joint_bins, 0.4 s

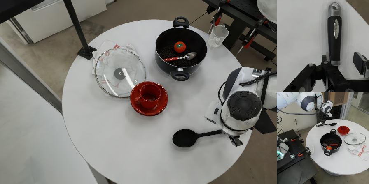R joints 6 77 21 -61 -8 123 50, 632 286 51, -27 19 -95, 52 85 2, 45. Camera 1010 170 758, -30 -33 -90, -73 68 -1

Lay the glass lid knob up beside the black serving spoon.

93 83 136 66 128 161 107 131
